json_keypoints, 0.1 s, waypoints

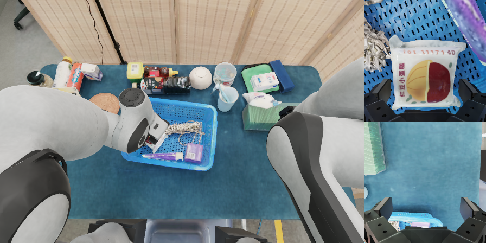R 336 -248 312, 0 0 -100, -100 -1 0, 85. L 412 160 37, 0 0 -100, -89 46 0, 85. Camera 157 -1 849, 38 4 -93, 10 -100 0
{"right": {"points": [335.8, -248.9, 431.9, 388.5, -247.9, 312.0, 283.5, -248.8, 311.8]}, "left": {"points": [412.5, 160.8, 156.7, 365.3, 184.2, 36.7, 458.7, 136.3, 36.6]}}

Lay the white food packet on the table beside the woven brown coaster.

{"left": {"points": [413.3, 160.8, 143.5, 366.4, 184.3, 23.4, 459.8, 136.3, 23.5]}}
